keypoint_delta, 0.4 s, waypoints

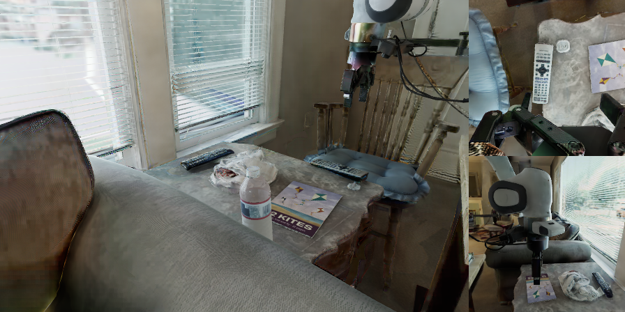R 351 216 873, 0 100 0, -72 0 -70, 88. Camera 459, 0 40 92, 100 0 0

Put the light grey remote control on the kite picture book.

R505652544504500493494499505
